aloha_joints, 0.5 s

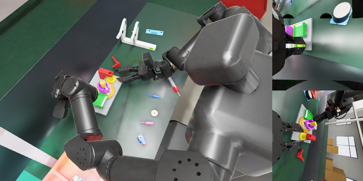R joints -32 -65 85 -110 -54 -20 -31, 464 -168 55, 85 38 -37, 41 -91 0, 41. L joints -57 11 -56 -65 162 -49 73, 567 33 33, 4 -37 -93, 99 14 -1, 12. Camera 101 321 886, 25 -46 -85, -88 -47 0
[-1.002, 0.195, -0.985, -1.132, 2.819, -0.853, 1.266, 0.11, -0.551, -1.134, 1.491, -1.920, -0.939, -0.354, -0.535, 0.38]

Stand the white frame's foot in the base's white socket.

[-0.983, 0.237, -0.976, -1.192, 2.817, -0.860, 1.269, 0.00, -0.551, -1.134, 1.491, -1.920, -0.939, -0.354, -0.535, 0.39]
